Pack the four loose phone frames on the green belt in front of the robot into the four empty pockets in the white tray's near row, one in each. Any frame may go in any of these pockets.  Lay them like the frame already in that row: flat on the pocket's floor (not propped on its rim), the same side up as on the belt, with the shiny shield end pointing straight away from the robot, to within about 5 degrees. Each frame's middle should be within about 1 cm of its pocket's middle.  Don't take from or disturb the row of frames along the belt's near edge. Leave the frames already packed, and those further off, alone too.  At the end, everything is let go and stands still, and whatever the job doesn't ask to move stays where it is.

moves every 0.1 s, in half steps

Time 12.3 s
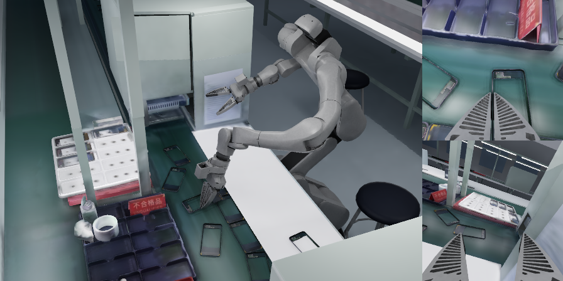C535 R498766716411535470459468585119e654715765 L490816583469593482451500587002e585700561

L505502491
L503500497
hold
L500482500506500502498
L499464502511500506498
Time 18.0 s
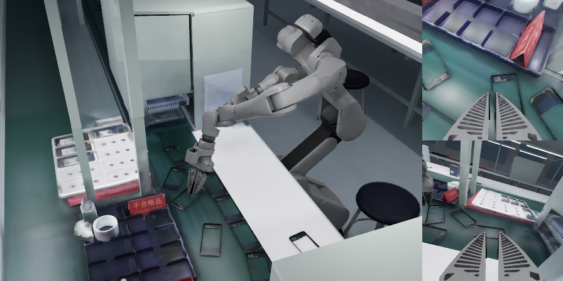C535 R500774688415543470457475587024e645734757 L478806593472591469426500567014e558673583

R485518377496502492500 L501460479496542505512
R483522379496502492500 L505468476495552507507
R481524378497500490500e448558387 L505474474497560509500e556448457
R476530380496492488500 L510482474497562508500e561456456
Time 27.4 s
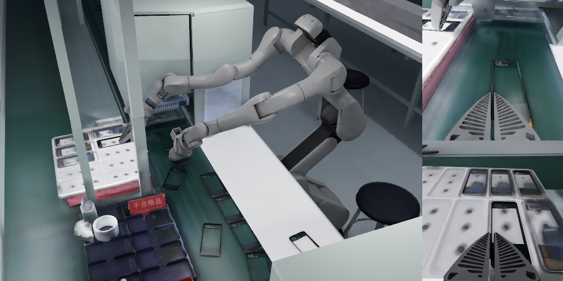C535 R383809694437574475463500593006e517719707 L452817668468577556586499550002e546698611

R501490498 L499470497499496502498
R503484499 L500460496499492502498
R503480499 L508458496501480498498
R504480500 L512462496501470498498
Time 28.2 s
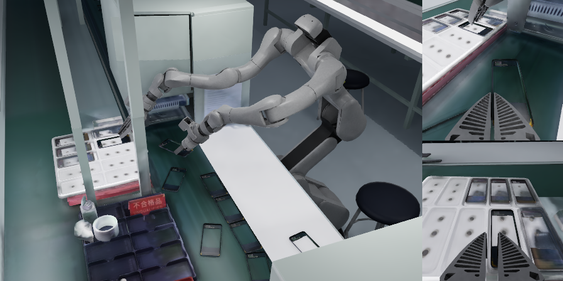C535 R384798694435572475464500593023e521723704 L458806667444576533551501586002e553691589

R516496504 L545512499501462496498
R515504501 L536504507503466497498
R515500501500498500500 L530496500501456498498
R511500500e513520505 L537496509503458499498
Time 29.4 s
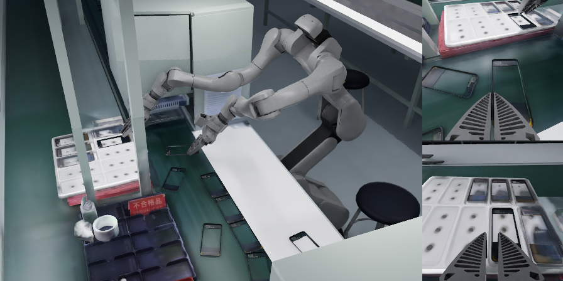C535 R387798695435571474463501593023e524728704 L472807667437577496494500600002e547690604

L497500503499490502498
L496504505501490503498
L502516501500488500498e489490547
L504516501500488500498e490490552
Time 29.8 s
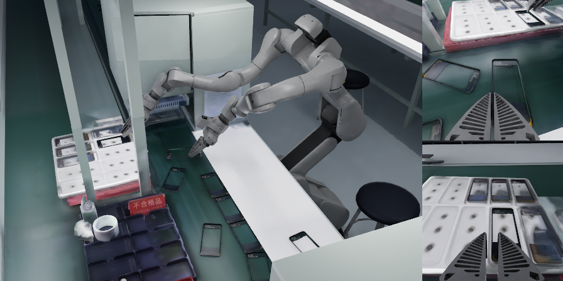C535 R387798695435571474463501593023e524728704 L473810666437577491486500599002e544688612

L497508508501490503498
L498504506501494503498
L500506500e498496516
Le498494510
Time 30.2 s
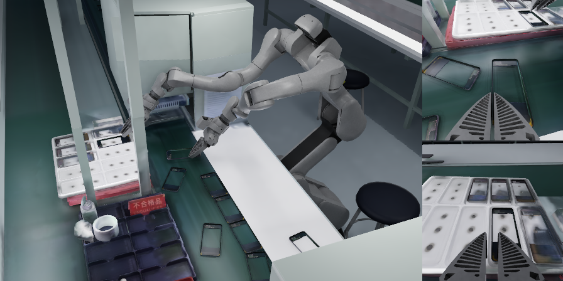C535 R387798695435571474463501593023e524728704 L474811667437577489483500599002e544688617

L493494502
L496496500
L496496500
hold
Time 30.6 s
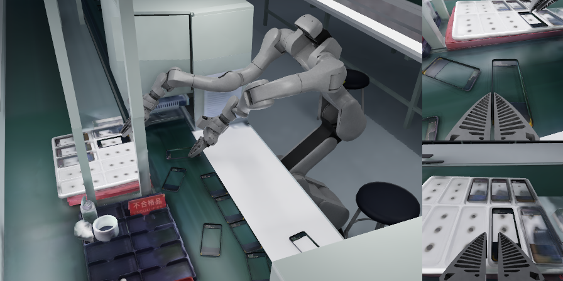C535 R387798695435571474463501593023e524728704 L473811667437577489483500599002e544687617

hold
hold
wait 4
L500512500
L500524500
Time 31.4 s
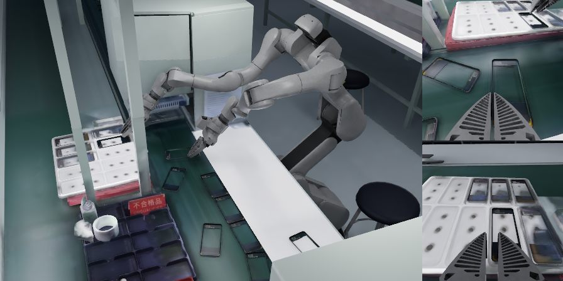C535 R387798695435571474463501593023e524728704 L473812667437577489483499598002e544687618

L504528501
L504520501e498490533
L501512503e496480539
L492496505
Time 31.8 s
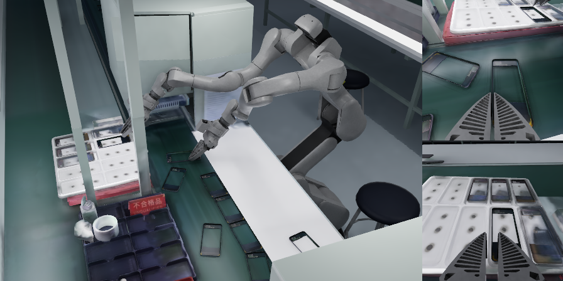C535 R387798695435571474463501593023e524728704 L473816667437577489483499598002e543687622

L496498500499500502514
L501502496498500499510e499494508
L503502497498500499507e499494508
hold
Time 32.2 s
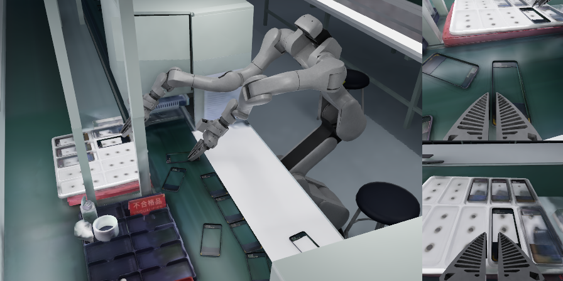C535 R387798695435571474463501593023e524728704 L473815668437577489483500598011e543686624

hold
hold
L501490498
L500476500
R514502497499502502500 L498460499501502498500
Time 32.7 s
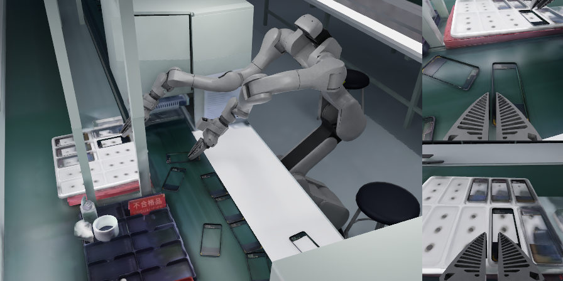C535 R387797695434571474463500593023e526729704 L473812668437577489483500599011e543683623

R526504493 L500452496501506498500e502432505
R563516480500504500500 L497456486500520496512e507414492
R587520472499506502500 L488452485498534495512
R615532459497506501500e618580475 L489472466495550492507
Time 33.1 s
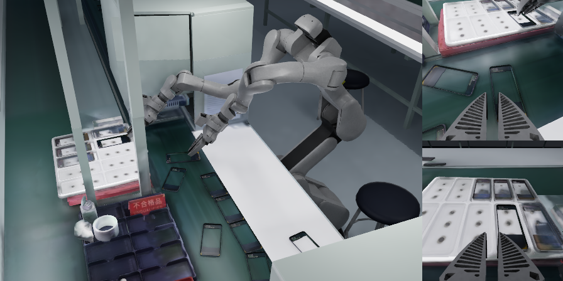C535 R398797691431568476466499594023e539738699 L473806666439579501502500600022e545669619

R630538458497508501500e632576478 L488486457493562489500
R633542468497510501500 L490494452490564488500
R630540465496508500500 L484496450487566489500
R623536466496508500500 L486502450486566491500e509484482
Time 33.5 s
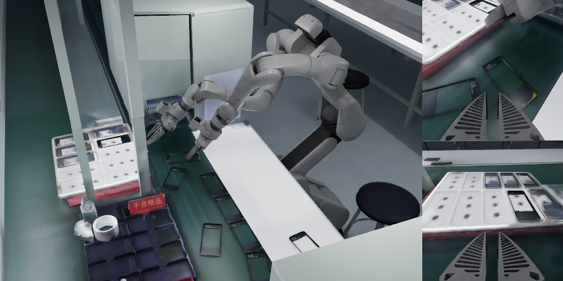C535 R421801683428566479472500596023e564749694 L472806659452585523549504587023e548660613

R616532468497508501500e624522494 L484506450486566491500e502502488
R609528470497508501500e615524517 L490514447484564492500
R606534484501508498500 L491516450483564494500
R602534489503508499500 L491516460484566496500
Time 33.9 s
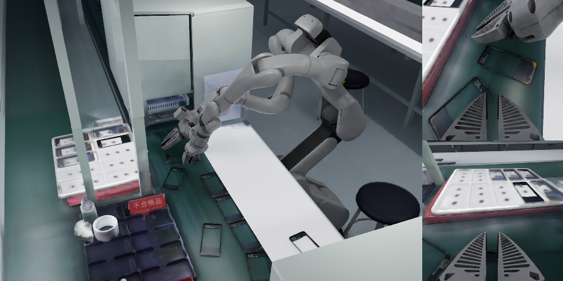C535 R441804676425563482476500597023e587752695 L470808648471590532584509553023e547663613

R599530479500506500500 L488512464484568498500
R598528483499506502500 L489510466485568501500e488558504
R598526483499508502500 L488508468487566501500e490564498
R595526484499508502500 L493510468489556502500
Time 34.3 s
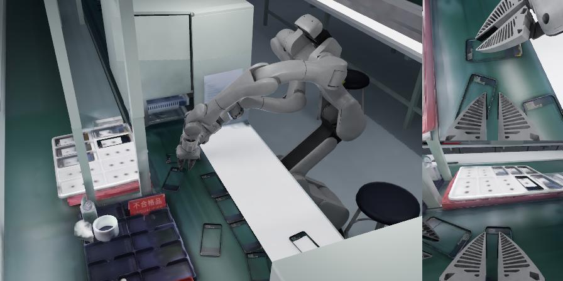C535 R460807670422561485481500598023e606751700 L468810639486594532599513506023e545674615

R591526484500506500500 L493508474490552505500
R567522491500504500500 L499506487493538502500
R547516494e536500530 L500506494496522500500
R524508498e514508524 L501506498497510501500e500514494
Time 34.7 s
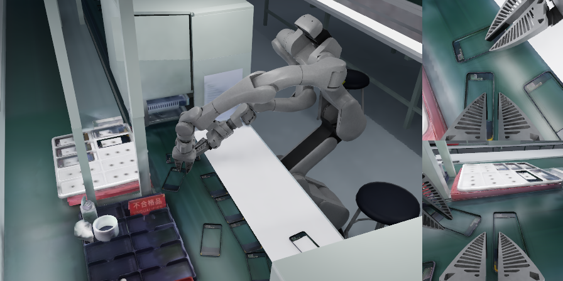C535 R472810667422561486483501599023e617749704 L467810636491595530597515482023e544682617

R506504507 Le502502490
R500500504 L504502495
L505502498
hold
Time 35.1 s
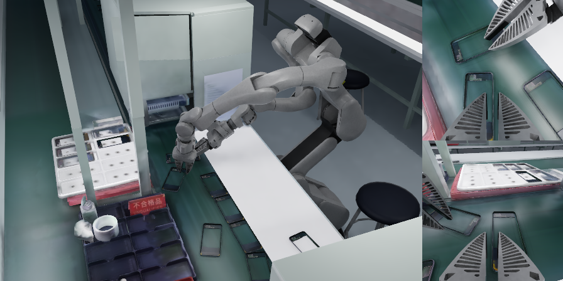C535 R472810667422560486483500599023e618749705 L468811636491595530597514482023e544683616

hold
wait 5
R500508500 L498522499
R500516500500502500500 L496542499
R499518502 L502540505
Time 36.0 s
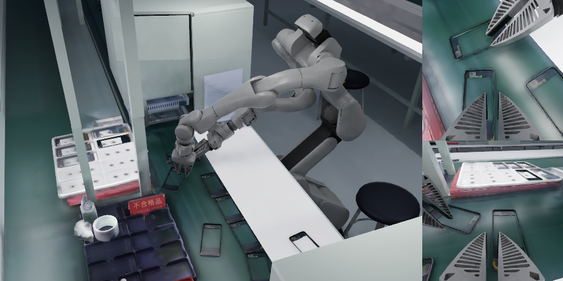C535 R472812667422561487483500599023e618750706 L467815635491595529597515482023e544687617

R498518499e487522529 L506526507
R497518501e484526537 L502514505
R492512504 L501510503
R494508498 L501508503502500501486
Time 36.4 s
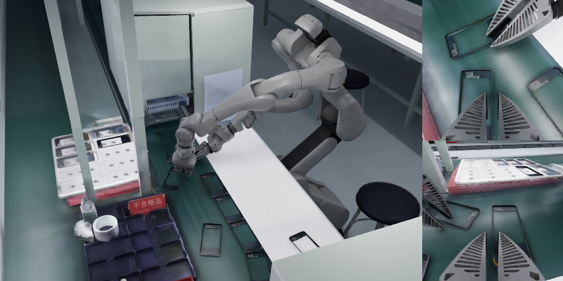C535 R473816667422561487484500599023e616753710 L467817635491595529597514482019e544690618

R494508498e487516525 L501506503500500500486
R496506500e484522532 L499504502500500500493
R495504502 L501504503
R496502500502500501477 L501502503500500500493
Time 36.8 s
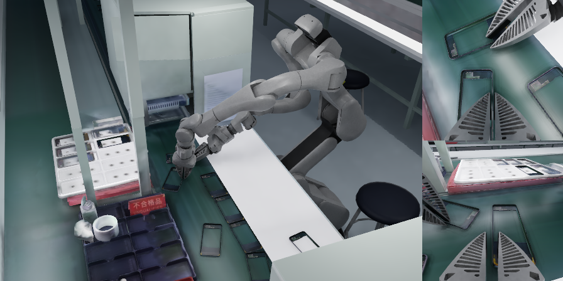C535 R472817668422561487484500599015e614755714 L467818636491595529597514482004e544691618

R498502499500500500477 L499502502500500500494
R499502497500500500494e495504507
hold
hold
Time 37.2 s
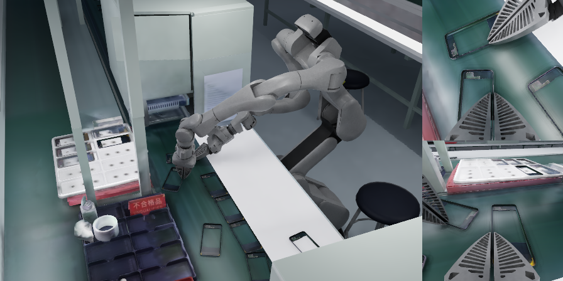C535 R472817668422561487484500599003e614756714 L467818635491595529597514482003e544691618

hold
R499492497 L501490503
R499484497 L502478501
R494468498 L497462497500496500497
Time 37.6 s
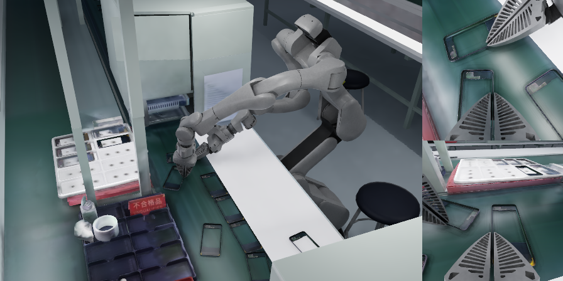C535 R472816668422561488484500599003e613756715 L468816636492595529597514482003e544687617

R490458498e483512513 L491454495500492500497
R475446499499498502498e464518510 L488454498500476500497
R459440502 L485460501500464500497e506432477
R437434503499496502498 L484474496499448497497e508440479
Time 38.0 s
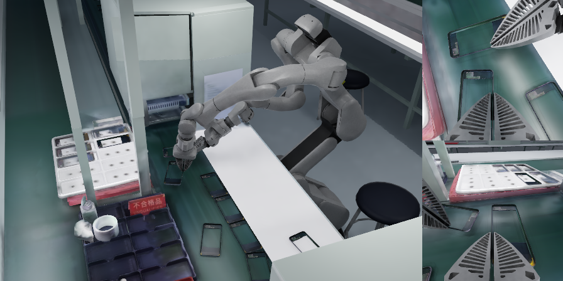C535 R467807668422561486483500598003e606758715 L466809638487595528599513501003e544676615

R425434500499494502498 L483492489500434496497
R406438500499494502498 L488500493500428494497
R394446499499492502498e379514492 L489502496500428494497
R383458500499492504498e371510504 L489504494500428494497
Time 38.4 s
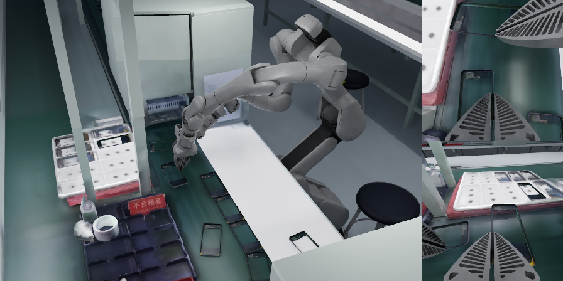C535 R450798668423562482478501597003e587760712 L462808638478595520586510550003e545671614

R376466508500492504498 L491508497500430494497
R376478506499492502498 L494510498500430494497e498520495
R375482505501492503498 L494508498502428494497e497528490
R375486505501492503498 L502514488503426492497
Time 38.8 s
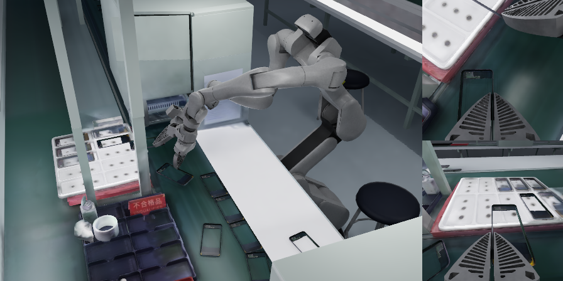C535 R427796669425562477471500596003e564759714 L459808640472596509550506586003e544674615

R372484506499492504498 L497510490505428493497
R378488508499492504498 L494506500504430495497
R383492512501494503498 L494508500503430497497
R398500511501494503498 L492508504504438500497e500540494
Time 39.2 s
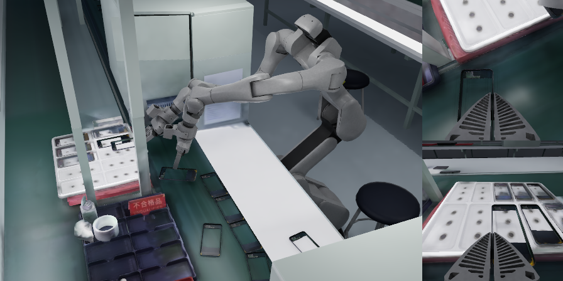C535 R405797670426562473466500594003e545752717 L456808641472596498502502600003e544680616

R411504504499494504498 L491506501504444500497e500536494
R434512506 L500510496503460499497
R452514504 L500508500503474499497
R475506499 L500504504503488499497
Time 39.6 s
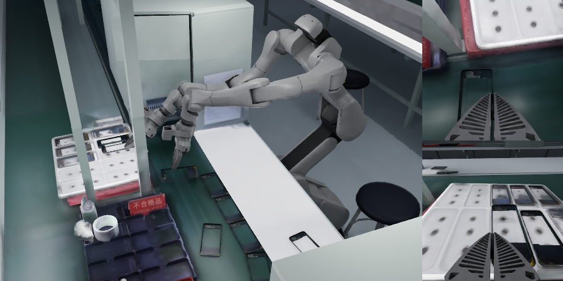C535 R394801671426561471464501593003e537747717 L456808640474596493477501597003e544685616

R488496498
R494492498
R494494498
R494494498
R496494499
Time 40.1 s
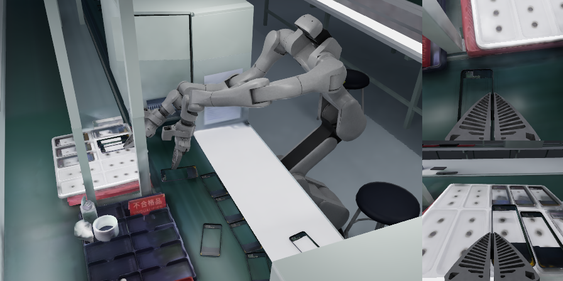C535 R393801671426561471464501593003e536746717 L455809641474596493476500597003e544685616

R498496499
hold
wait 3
R499510497 L500514500
R500522496 L500528500
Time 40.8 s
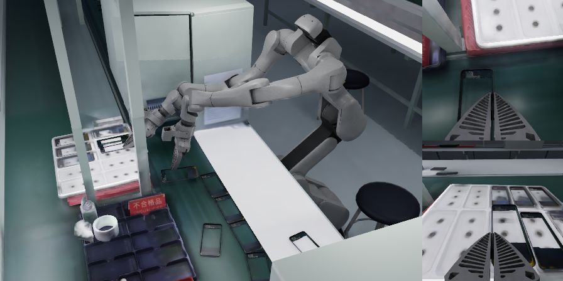C535 R393802671426560471464500593002e536746717 L455810641474596493475500597003e544686617

R501528496 L500534500
R502528494 L500536500
R504524495 L501528498
R504520495 L503518499
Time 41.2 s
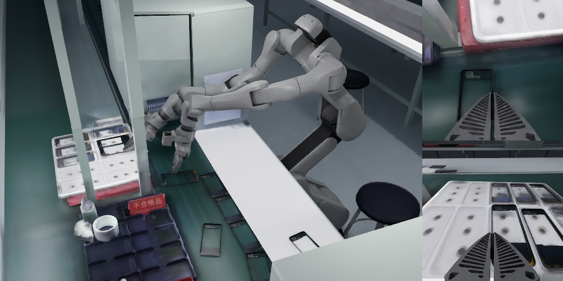C535 R393806671425560471464500593002e536746717 L455816641474596494475500597003e543690620

R503514497 L501510498
R503512497 L499508497
R503508497501498498514 L499504497499502502514
R503504497501498498506 L501502498499502502510
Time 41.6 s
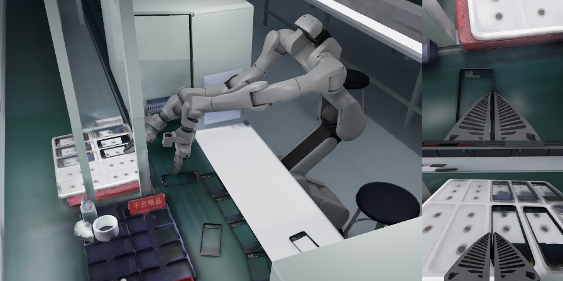C535 R393808670426561471464500593007e536746716 L456818641474596494476499597008e544690621

L498500495497500501507e500494506
R502504501 L495496492e500494513
R500500500 L500500500500500500500
L500500500
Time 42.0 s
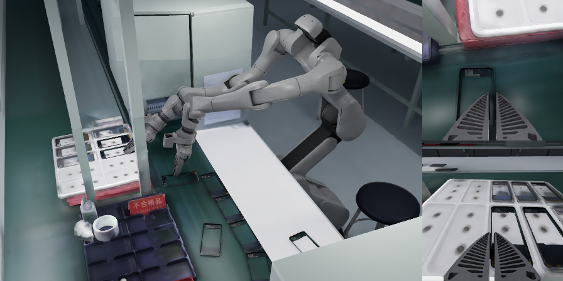C535 R393807670426561471463500593006e536746716 L457818640474596493476501597012e543690621

hold
hold
hold
hold
R500496500 L500490500
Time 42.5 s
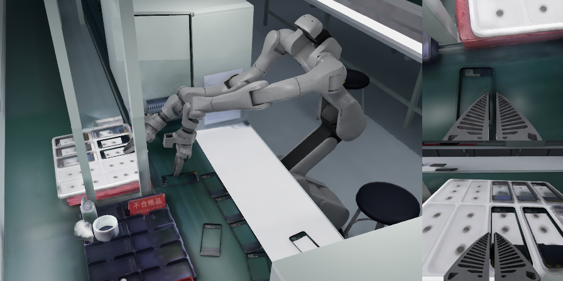C535 R393807670426561471463500593006e536746716 L457818641474596493476500597012e543689620

R500492500 L500478500
R500478500 L498462493500502500500
R502466501 L500452489500506500500
R517468495499502502518 L515454465500520500512
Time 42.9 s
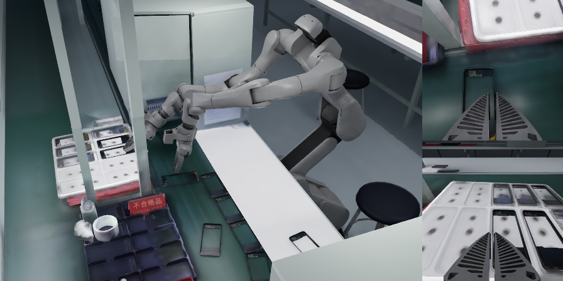C535 R393802669426561471463499593010e537747716 L458812640475597495480500598014e544684614

R531474492499504502518 L529460445501532498512
R563496479498504499511 L545474406499546497507
R583508471 L558484389497558497500
R600522464499504497500 L568490380498564495500
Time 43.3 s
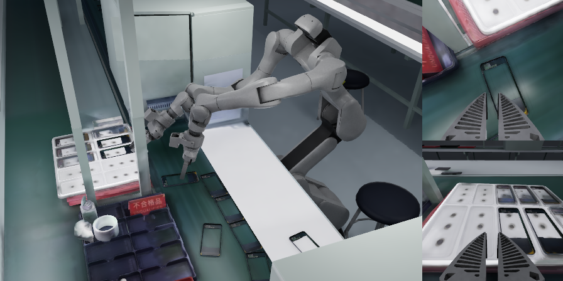C535 R405800666425560473466499594023e546752715 L468808623476597503517501599023e549675598

R607526465499506497500 L565490386500562496500
R569520474 L542492426500536496500e535486440
R568520476499504497500 L541492430499536497500e535490445
R545510489 L538504450499528497500
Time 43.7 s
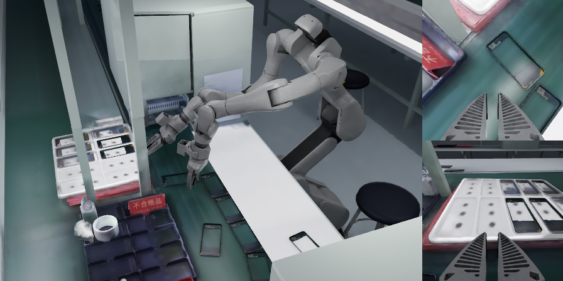C535 R419803660424560475468500595023e559757713 L478808606481598509547501588023e556671585

R569518474 L543498429499536497500
R586518474500504500500 L550494405498558499500
R607524465499506497500 L561494386499564497500
R607524465499506497500 L556492393498564499500
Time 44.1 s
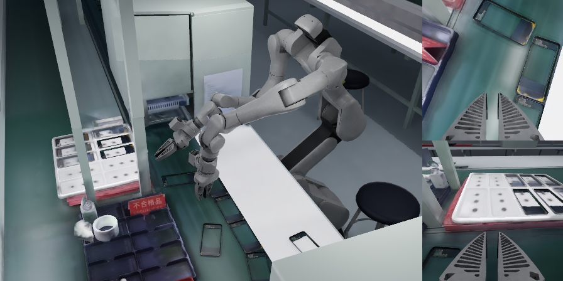C535 R436805654424560477471499596023e574759710 L491809586489598514578500562023e563668577

R605522464498506499500 L555494390497566501500e548510450
R606522467498508499500 L555498390497566501500e546522451
R605522468499508497500 L567512386498564499500
R594520471499506497500e569498508 L565514398498558499500
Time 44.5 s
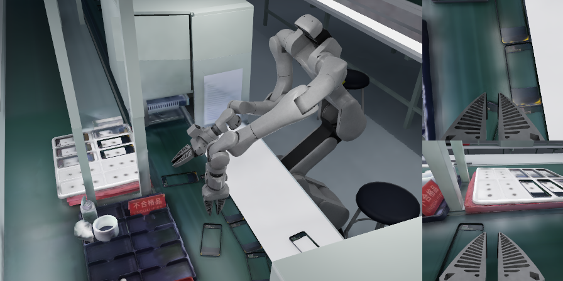C535 R457809647423560480474500597023e591759708 L503809564496599515598501520023e570672570

R581518477e556500516 L556512412498552499500
R555514488500504500500 L540510438498536499500
R536510494 L528510459498522499500
R518504498 L515506478498510499500
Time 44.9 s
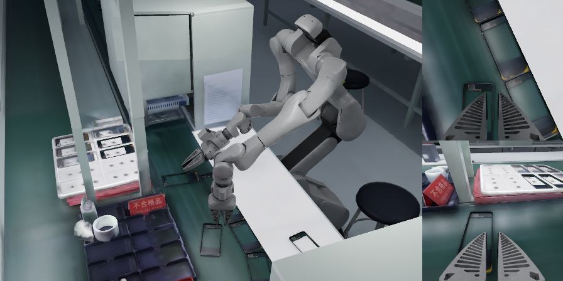C535 R467811643423561481476500597023e598759710 L510811553499599515600501497023e571676569

R506502502e502502507 L508504490
Re497504508 L504502495
R497498503 L504502495
R497496501 L504502495
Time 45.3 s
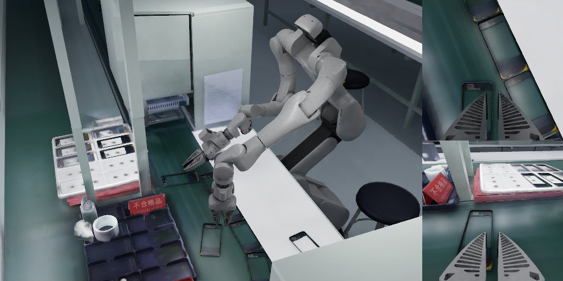C535 R467811644423561481476500597023e598759710 L510811552499599514600501496023e571677569

L504502495
L503502497
hold
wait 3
R500520500 L500522496
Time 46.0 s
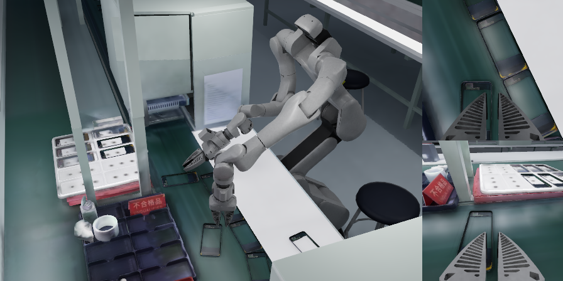C535 R467811644423561481477500597023e598759711 L511812551500599514600501496023e570678569

R502540501 L499544491
R504538501 L496538499
R503524503 L498524506
R501514503 L493510506
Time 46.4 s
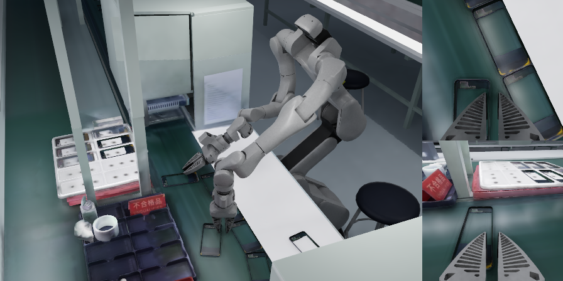C535 R467816643422560481477500597023e598760712 L511818550500599513600500496023e568683570

R501512503e493506514 L493504506
R501510503500500500477e493506512 L493500506502500501477
R499502504500500500477 L492500505502500501477
R499502502500500500494 L493500506501500503494
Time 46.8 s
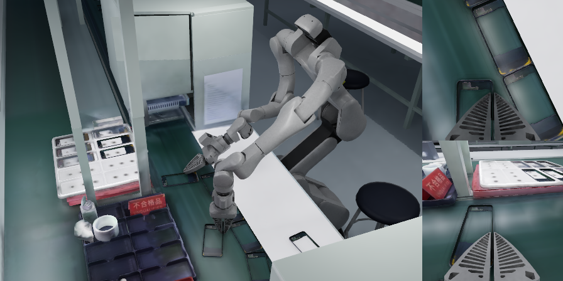C535 R467817643423560481477501597003e597760713 L511819550500599513600500496002e568684571

L493498508
R501504503 L496498505
hold
R499496502 L496490499
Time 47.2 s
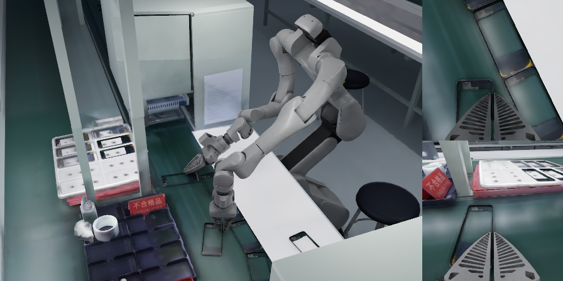C535 R467817643423560481477501597003e597760713 L511818551500599514600501496002e568683570

R499490502 L498480499
R499478502 L497468503500498500498
R497470503 L493460508500494500498
R490458505 L478460532502482501498
